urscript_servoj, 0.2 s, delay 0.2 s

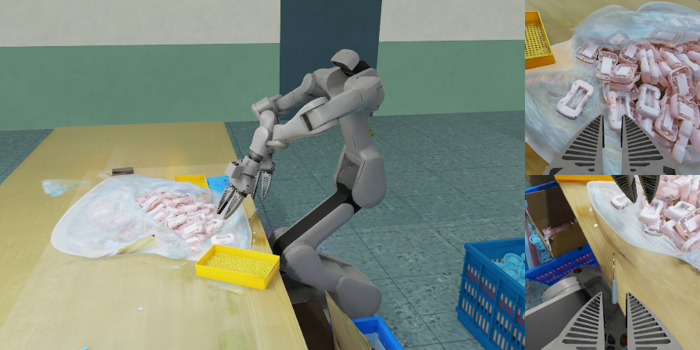R joints -53 -62 -31 -144 97 -74 -36, 348 -72 62, 29 38 -88, 79 -61 0, 36. L joints -20 38 121 -124 -145 -39 63, 540 69 74, 53 0 -85, 39 -89 24, 29. Camera 964 1688 839, -32 -88 -34, -94 34 0
servoj([-0.9238, -1.0801, -0.5405, -2.5068, 1.6927, -1.2874, -0.6221]) # right
rq_move(179) # right
servoj([-0.3551, 0.6563, 2.1170, -2.1710, -2.5266, -0.6726, 1.0994]) # left
rq_move(192) # left

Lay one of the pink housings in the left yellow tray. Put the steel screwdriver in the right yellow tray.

servoj([-0.8771, -1.1084, -0.6010, -2.5118, 1.7028, -1.2528, -0.6321]) # right
rq_move(180) # right
servoj([-0.4116, 0.6064, 2.1808, -2.1687, -2.6069, -0.7254, 1.0424]) # left
rq_move(193) # left
